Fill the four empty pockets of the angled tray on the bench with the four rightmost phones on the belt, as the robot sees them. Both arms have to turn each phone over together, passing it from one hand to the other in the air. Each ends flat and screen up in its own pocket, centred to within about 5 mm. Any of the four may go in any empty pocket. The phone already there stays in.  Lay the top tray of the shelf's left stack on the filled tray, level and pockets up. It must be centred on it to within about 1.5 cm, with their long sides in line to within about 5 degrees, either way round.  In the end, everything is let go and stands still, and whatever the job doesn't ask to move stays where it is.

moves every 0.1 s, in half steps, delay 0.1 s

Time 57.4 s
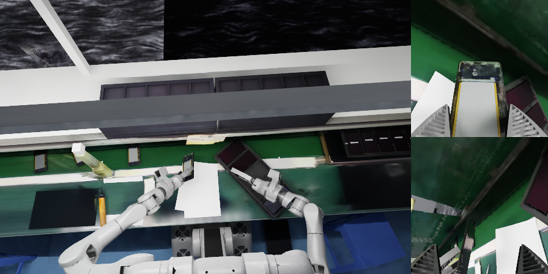C565 R536826351424535554540592497099e592777230 L476842360544566562573434518073e389739254

R464528498479516527500 L577488482473492438490e516536493
R462526498479514527500 L577488484473492438490e522548495
R458524498479514527500 L584496472471492436490
R458524498479514527500 L584494474471492436490
R456524496478514529500 L581488482471492436490
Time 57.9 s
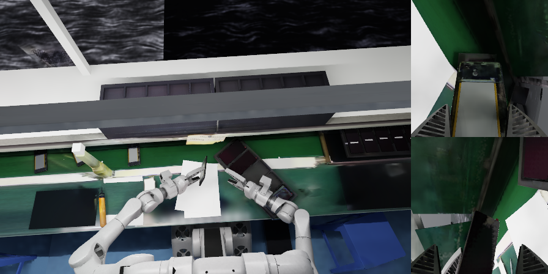C565 R526833350423528558516595475099e582780230 L495840354571547552527413541072e393747254

R458524498478514529500 L548490493484496461490
R460526498479516527500 L518494501497500488490
R476514501487510515500e480502497 L502496504
R490502501496502506500e498500498 L502496500
L502498500
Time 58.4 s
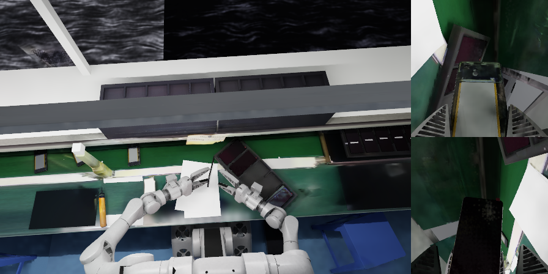C565 R518839349424522561494592460099e573781229 L503839353579536550507414550072e398754256

hold
hold
hold
hold
hold
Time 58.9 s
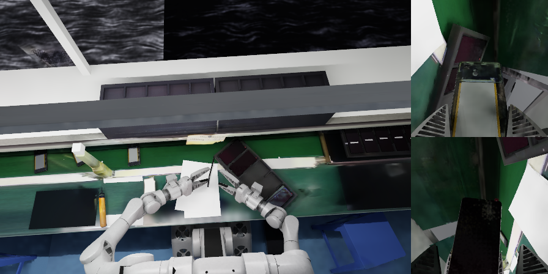C565 R518839349424522561495591460099e574781229 L504838353579535550507414550072e398754256

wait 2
R483506517498504498500
R466512536498508498500
R458510542500508498500
R462510540500506498500
R470508530
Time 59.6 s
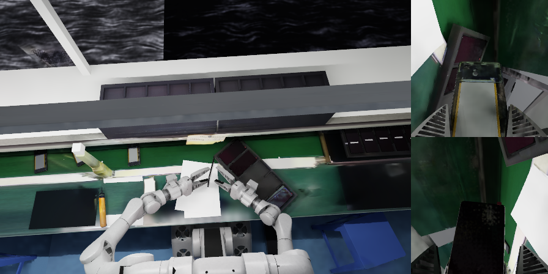C565 R512840355427524564494591459099e569782231 L504838353579535550507414550072e398754256

R477506525
R485506515500502500487
R489504509500502500487
R492504506500500500473
R494502504500500498482
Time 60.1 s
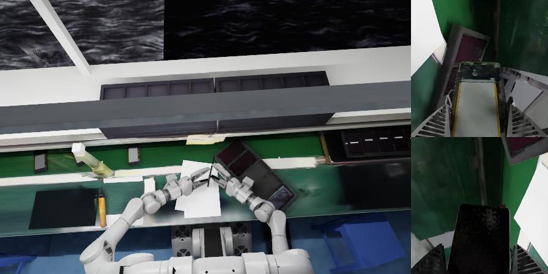C565 R508842359428524565494591459080e566782234 L504838353579535550507414550072e398754256

R496500502500500498491
R498500500500500500492
R498502500500500500492 L502502496
hold
hold
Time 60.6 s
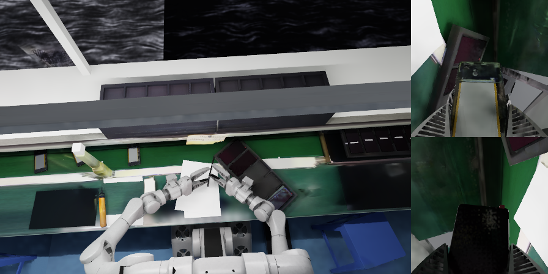C565 R508842359428524565494591459075e565782234 L503838353579535550507414550072e398754256

hold
L494498494500500500534
L489494489500500500534
R506496496 L469488484500500500524
R511494491 L453486483502500502500
R527496485500500496490 L431496488503500512500
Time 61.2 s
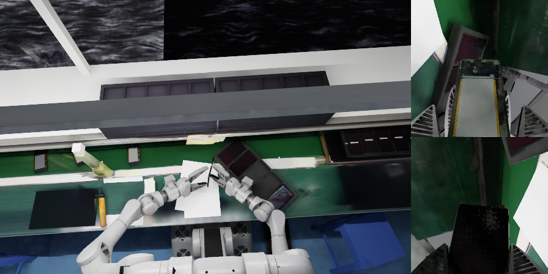C565 R508842359428525565494591459075e566782234 L500837350579535549507414550104e396751255

R539496480501500490490 L414504493505502520500
R557500485499500478490 L391520512508504532487
R569504488498500468490 L380534526510504543487
R582508500498500456490 L372538541511504549493
R586514507499498448490 L369540549513506551500e488470497
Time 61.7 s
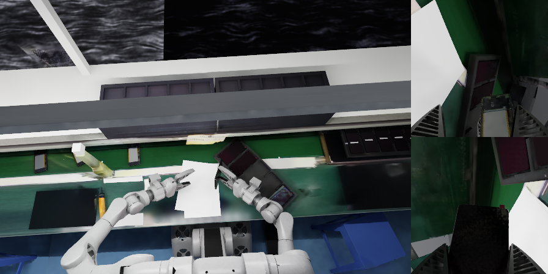C565 R520843356434538564512590458075e569781228 L478841351571551549530416544090e389740253

R591516513499498444490 L367538553515506553500e492482498
R591514515499498444490 L372546541513504551500
R591514517499498442490 L369546543513504551500
R589514517499498442490 L367538553513504551500
R587510519499498444490 L365536553513504551500
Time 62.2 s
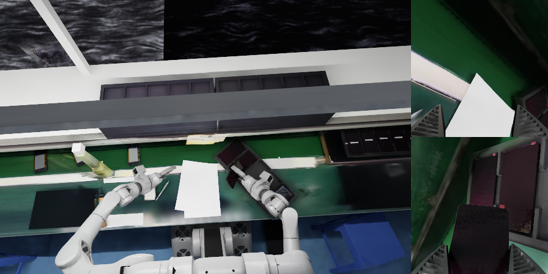C565 R543848359460568562555572457075e574780226 L447852361546572552568434532090e387735254

R587508519499498444490 L365534555515504551500e506514506
R585508519499498444490 L367534553515504549500e510522505
R585508521499498446490 L375540545513504547500
R575514518499506454490 L375540545513504549500
R565520516498512460490e457506516 L373534553515504551500
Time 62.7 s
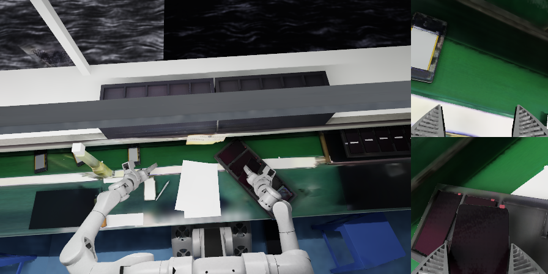C565 R565852362496580560583536457075e575781229 L414863371515580559592468521090e389738257

R542532510497522476490e425506512 L373532555515506549500
R518542505499530488490 L373530555515506549500
R502528502500522496490 L424512540511502527500
R500510500500508500490 L477496521506498506500
L493492512e502508496
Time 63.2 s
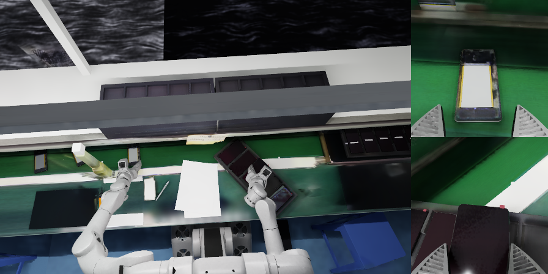C565 R572859364519580557580521444075e564782232 L390871380491575566599500514090e394745262

L494494508
L498504496
L496504496
L494498502
L496498502
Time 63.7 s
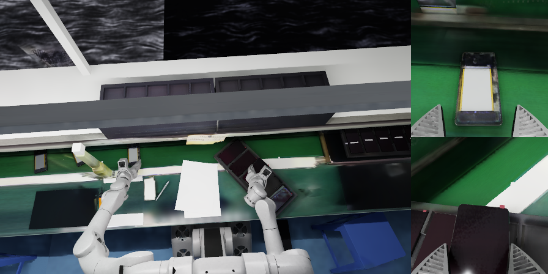C565 R573859364520580557580521443075e563782232 L390870381490574566599500515090e394746262

L498496504
hold
hold
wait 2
R500514498500508500490 L497518516
R500530498500516500490 L496536530
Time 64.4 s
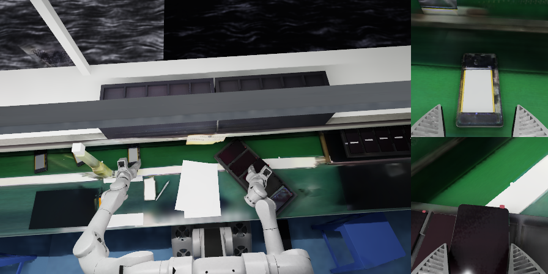C565 R573860364520580557579521443075e562782232 L389871381490574566599500515090e395747263

R498534500500516500490e441494511 L500538538
R498532502500514500490e437492513 L500530540
R490530501500510502490 L500522530
R492526504502506502490 L503516522
R500518504 L503510514
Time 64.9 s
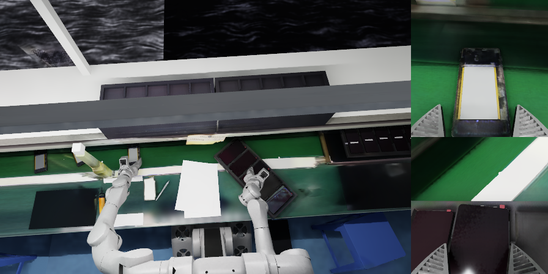C565 R573868363526580554572520434075e553781234 L388880387490574566599500515090e402752272

R498514504e480496505 L503508510
R498508504e476496507 L502504506
R494508502 L502502504
R496504502 L502498504
R500502504 L502498504
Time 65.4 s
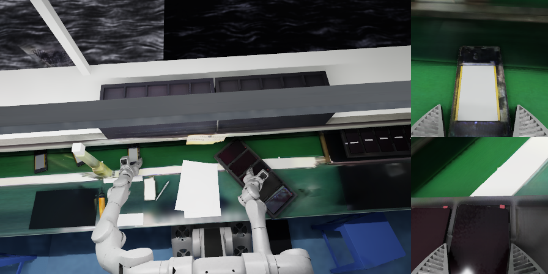C565 R573871363526580554572521434075e550780235 L388882388490574566599500515090e405753274

R502498504 L500496504
R502496504 L500496504
R502496504 L500498504
R502496504
R502498504
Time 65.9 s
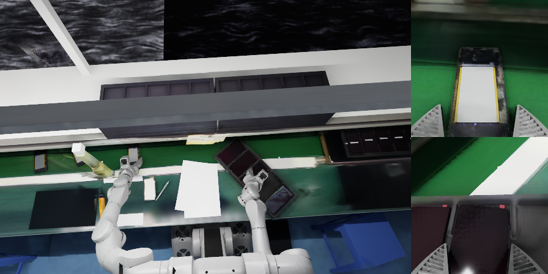C565 R573872363526580554572521434075e550780235 L388882388490574567599500515090e405753274

hold
hold
hold
hold
R500500500500500500514 L500500500500500500475
R500500500500500500513 L500498500500500500475
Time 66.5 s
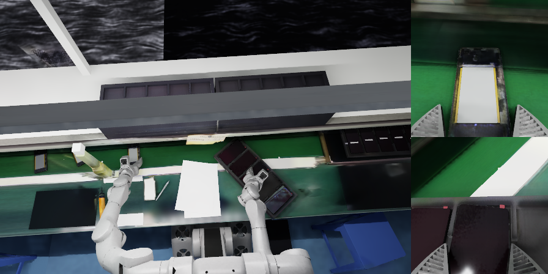C565 R573872363527580554572521434076e550780235 L388882388490574567599500515083e405753274

R500500500500500500511 L500498500500500500489
L500498498500498500493
L500496498498498500493
L500494498498500500493
L498494500
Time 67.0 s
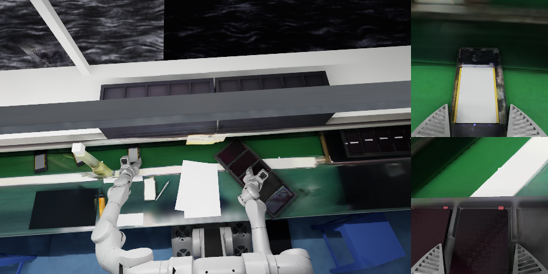C565 R573872364527580554572521434086e550780235 L388881388490574566599500515073e405753274

L498496502
hold
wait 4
R500480500500494500500 L504474498500500498488
R498460500500488500500 L508448496500500496490
R492448494500480506500 L529440484497498488490
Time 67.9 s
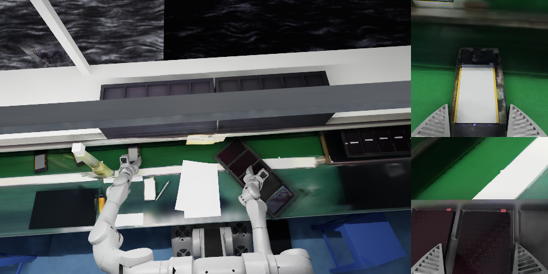C565 R573869364525579555574522436086e551780235 L389877389490574566599499516073e402751272

R484444491499476510500 L550446473493498482490
R469440488501476520514e515500485 L578456462491498473490
R451440485502476532514e506500492 L595462455490498465490
R429442478504482544508 L611470448488498459490
R421444476503490552500 L615472446488496457490e486498457
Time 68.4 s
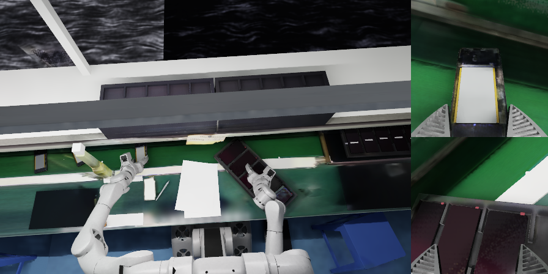C565 R566854363499580559578537450098e556781232 L407863383507578562595476520073e393744262

R415452473503494556500 L617474446488496457490e492506458
R415458475503494556500 L626482439486496455490
R415472475501492556500e530504494 L627480441486496455490
R417478475501492556500e545504488 L623474447488496455490
R431492472499496552500 L623474447488496455490
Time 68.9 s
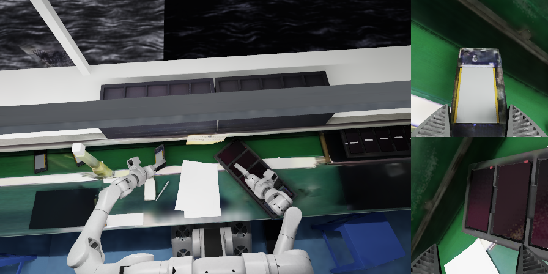C565 R545842358457567561552573456099e558781232 L436854372535575556577443528073e391744254

R429496472501496554500 L623472447488496455490
R421494472501494556500e538502496 L625470449488496455490
R423492474501494556500e546502500 L625468449488494455490e520542465
R429498472499494554500 L625466451489494453490e526548463
R427496474501494556500 L631472445487496453490
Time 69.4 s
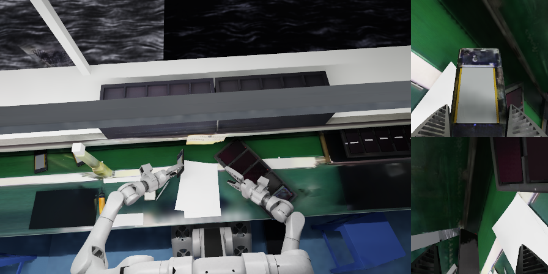C565 R526839352429537560513590459099e566782232 L466845361559562552549421538073e393750247

R453496483500496532500 L629468449487496453490
R486500493499498510500e530498496 L625464453489494453490
R498496500e535498484 L625464451489494453490
R508508496 L627464449489494453490
R504504496 L578478468494496472490e535538478
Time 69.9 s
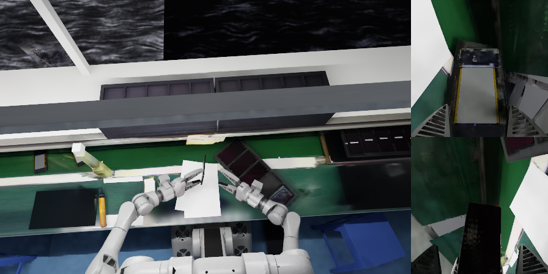C565 R518838350422522558496591460099e572782235 L497836350577539550513413548073e400759241

L527496487497498490490e519520487
R498502496 L502504498
R498502498 L502506496
L500504496
L500504496
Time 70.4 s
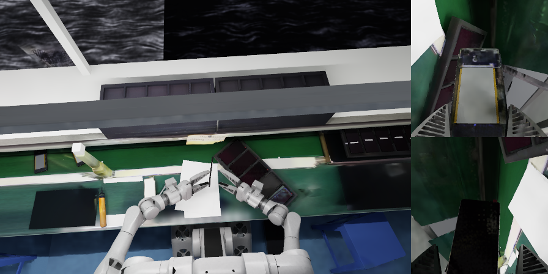C565 R518838349422522558496591460099e572782235 L503834347579534551505413550073e404763238

hold
hold
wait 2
R481504517
R462510534
R458510540
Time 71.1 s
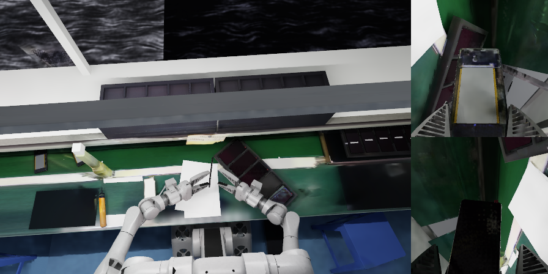C565 R516839351422522558496591459099e572782236 L504835347580534550505413550073e404763238

R462508538
R470506530e493502516
R477504525e497500512
R491502518500502498488
R493500512500502498488
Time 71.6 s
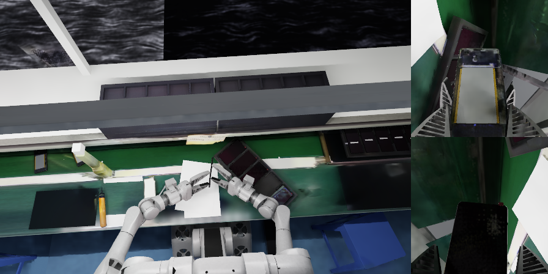C565 R508841358422522558496591459096e569783241 L504835347580534550505413550073e404763238

R494500506500500498473
R496502502500500500481
R498500502500500500491
R498500502500500500491
R498498502500498500491
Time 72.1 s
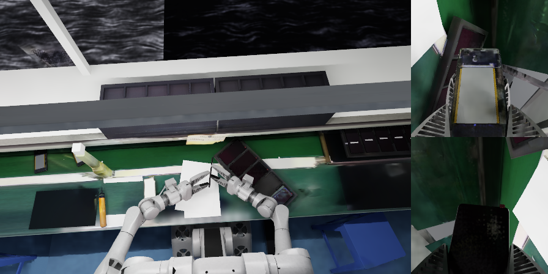C565 R507842359422523559496591459076e568783242 L503835347579534550505413550073e404763238

hold
hold
hold
hold
L494498496500500500533
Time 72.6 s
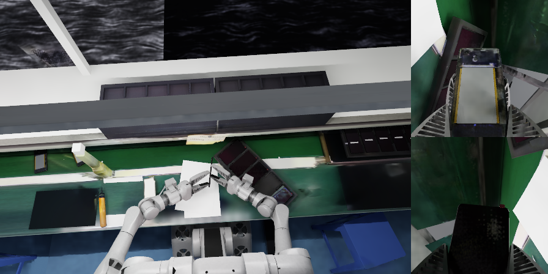C565 R507841359422523558496591459076e568783242 L503835347579533551505413550073e404763238

L488494491500502500533
R506498496 L471488482502500500524
R513496491 L457484478502500500505
R531496484500500494490 L440490465504500504500
R545498478501502488490 L428494462506500506500
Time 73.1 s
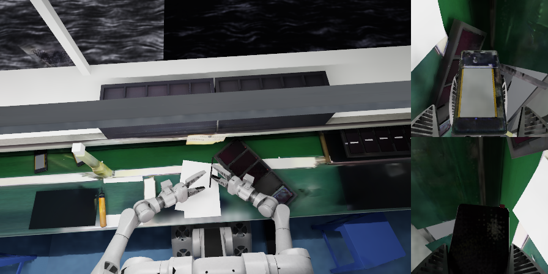C565 R509841358422523558497591459076e569783241 L497832343580533551505413549104e401760235

R568502474501502476490 L418510454509500511500
R584510472500500466490 L413518451513500513500
R599514479500500454490 L407524451513500515500
R607518484501502446490 L403530451513500517500
R611518486501502442490 L402532453515500517500e488472463
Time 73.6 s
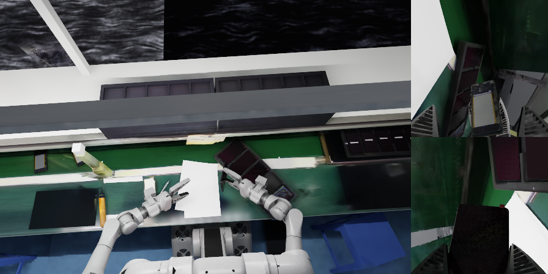C565 R528843353432544558523589460076e574781230 L476833334576534555513408538104e394750226

R611520484499502442490 L402530453515500517500e492476466
R613518486501502442490 L404528455515498515500
R613518486501502442490 L402528455515498515500
R613518486501502442490 L396528458517498517500
R613516488501500442490 L396526460517498517500
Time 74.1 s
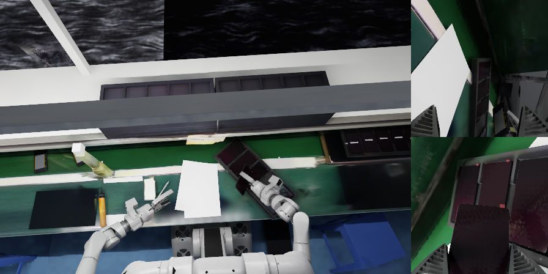C565 R556848350463572559563566459076e579778221 L452839323572535560526406524104e392743219

R607516488501500444490 L396526462517498517500
R607516488501502444490 L396526464517498519500
R593520489499508452490 L396524464519498519500
R579524490498514460490 L396522462519498517500
R552532495499524474490 L396522464519498517500
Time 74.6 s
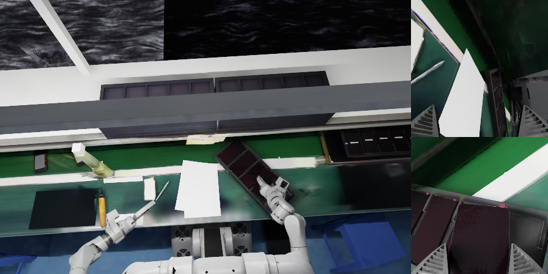C565 R582854347502581559585529456076e580776216 L428845313566535566538408509104e391741219

R534540496501532484490 L395520470519498517500
R516524499500522494490 L435512486511498513500
R506506502500508500490e472504504 L474502505506498506500
R506498502e486502503 L496496506
L498498504
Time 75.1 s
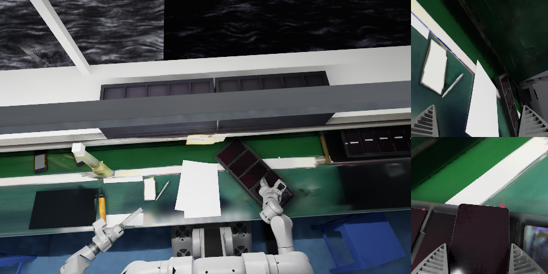C565 R588860346519580557580521444076e572777215 L413848307563534570546411502104e392744221

R504496502 L498498504
R504496502 L498498504
R504498502
hold
hold
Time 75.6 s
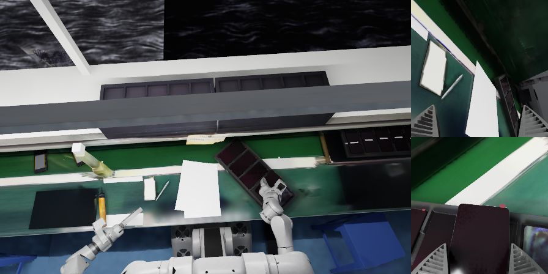C565 R588859346519580557580521444076e570778216 L413848308563534570547412501104e392744221

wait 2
R500516500500508500490
R502530498502518500490
R496538498502518500490
R498536498500514500490e449502513
R498532500500510500490e457502514
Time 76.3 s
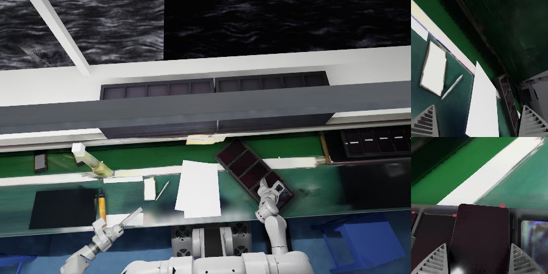C565 R589865346525579555575520437076e565778217 L413848308563534570547412501104e392744221

R494530500500506502490
R496524500
R496520500
R496514502e482500505
R496510502e480500505
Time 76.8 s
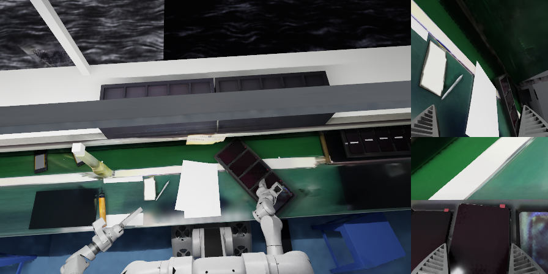C565 R589871346527579555573520434076e560778219 L413848308563534570547412501104e392744221

R496508498
R498506498
hold
hold
hold
